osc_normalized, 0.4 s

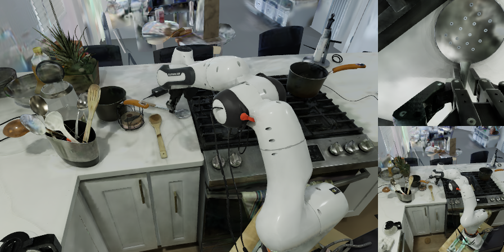R 731 -265 15, 20 5 -98, -29 96 -1, 13. Camera 6 438 756, 50 -58 -65, -75 -66 0

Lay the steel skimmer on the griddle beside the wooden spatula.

[-0.070, 0.038, 0.067, -0.018, 0.053, -0.058, 1.00]
